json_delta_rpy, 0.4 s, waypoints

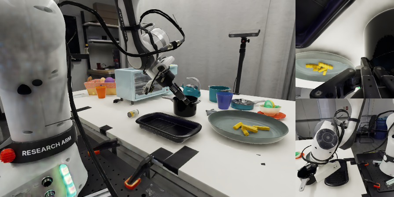R 536 -8 82, 43 -50 -75, 76 65 0, 4. Camera -65 -387 286, 67 70 -26, 71 -70 -4

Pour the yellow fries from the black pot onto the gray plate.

{"arm": {"position": {"x": -3.4, "y": -0.2, "z": -2.8}, "rotation": {"roll": 0.4, "pitch": 0.5, "yaw": -0.1}, "grip": 0.04}}
